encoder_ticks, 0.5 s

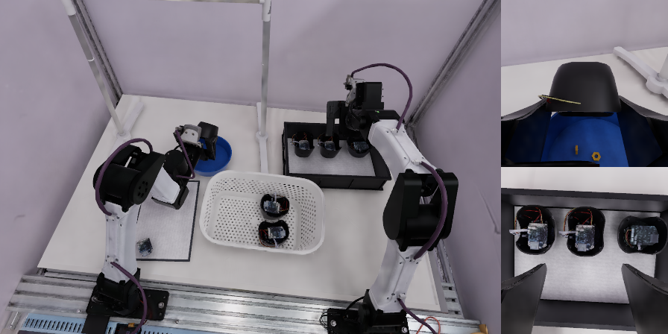R joints 6 114 97 -28 -1 0, 526 -243 165, 71 8 -70, 12 -99 0, 78. L joints -13 125 45 86 0 1, 506 188 107, 97 -22 12, -22 -97 0, 68. Camera -128 1 874, 56 3 -83, 9 -100 3
2120,3346,3157,1733,2038,2051,78,1896,3468,2561,3028,2047,2062,68

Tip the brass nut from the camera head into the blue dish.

2120,3346,3157,1733,2038,2051,77,1891,3212,2601,2605,2026,2055,55
